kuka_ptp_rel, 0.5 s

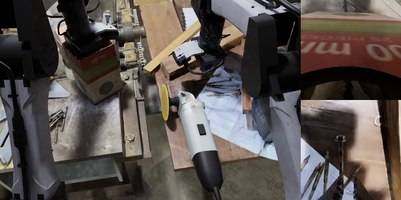R joints 18 147 136 -75 1 -95, 483 -71 43, 6 1 -100, 92 39 6, 15. L joints 4 129 118 -81 0 47, 429 261 104, -3 0 -100, -69 -72 2, 4. Camera -83 0 567, 63 12 -77, 11 -99 -6

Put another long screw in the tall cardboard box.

R: PTP_REL {A1 0.00, A2 0.00, A3 0.05, A4 0.00, A5 0.00, A6 0.00}
R: GRIP(13.7)
L: PTP_REL {A1 -0.04, A2 0.09, A3 0.21, A4 -0.11, A5 -0.09, A6 -0.11}
L: GRIP(0.0)
